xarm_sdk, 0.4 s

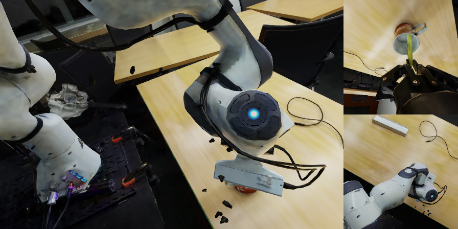R 508 -239 149, 35 33 -88, -68 73 1, 17. Camera 240 -487 628, 20 72 -66, 89 -41 -18
arm.set_servo_cartesian([507.9, -238.8, 149.4, 179.6, 28.9, -137.1])
arm.set_gripper_position(168)

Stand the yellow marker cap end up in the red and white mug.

arm.set_servo_cartesian([523.4, -241.2, 115.2, 179.7, 30.1, -136.9])
arm.set_gripper_position(0)
